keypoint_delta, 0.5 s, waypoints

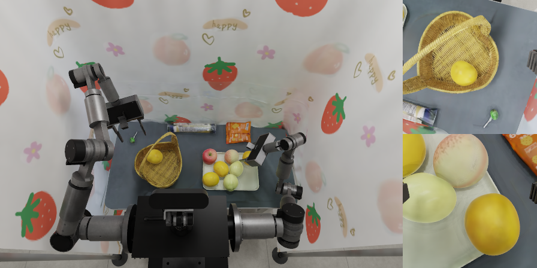R 254 1150 485, -35 90 26, 52 -4 85, 91. L -269 904 455, 19 93 -32, -95 10 -29, 92. Camera 1296, 2 89 46, 100 -2 0

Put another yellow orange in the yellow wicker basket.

R563509514505500477502510489 L500499500501501500500501502
